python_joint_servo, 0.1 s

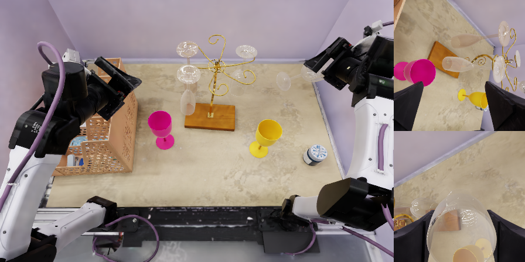R joints -20 80 88 -37 -23 23, 394 -362 341, 89 8 -45, -17 -85 -51, 69. L joints -18 59 82 -49 -5 -56, 282 196 367, 86 -20 -47, 23 -66 72, 86. Camera -112 9 859, 48 0 -88, 0 -100 0
right.servo_j([-0.355, 1.388, 1.538, -0.648, -0.397, 0.397])
right.gripper.move(0.069)
left.servo_j([-0.319, 1.034, 1.423, -0.862, -0.084, -0.984])
left.gripper.move(0.086)

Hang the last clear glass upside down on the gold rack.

right.servo_j([-0.439, 1.295, 1.646, -0.647, -0.617, 0.721])
right.gripper.move(0.050)
left.servo_j([-0.608, 1.008, 1.312, -0.496, -0.362, -1.336])
left.gripper.move(0.087)
